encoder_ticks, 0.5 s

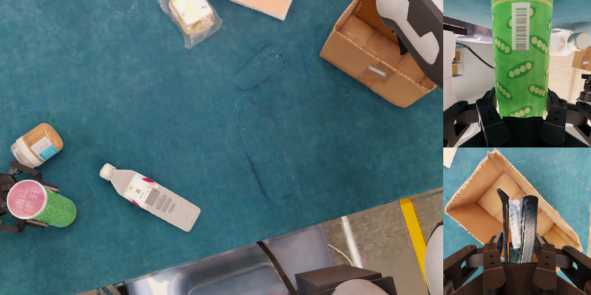R joints -1 8 -17 -123 3 130 -62, 524 -429 206, -1 1 -100, -8 -100 -1, 40. L joints 40 46 -4 -109 -30 70 -64, 338 318 111, -44 -90 -1, 90 -43 -7, 58. Camera 215 -5 1077, 17 -4 -98, -20 -98 0
2032,2137,1849,647,2086,3527,1343,40,2501,2568,1997,811,1711,2840,1315,58

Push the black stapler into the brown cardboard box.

2032,2181,1851,629,2106,3589,1333,0,2513,2560,2004,789,1705,2852,1370,18
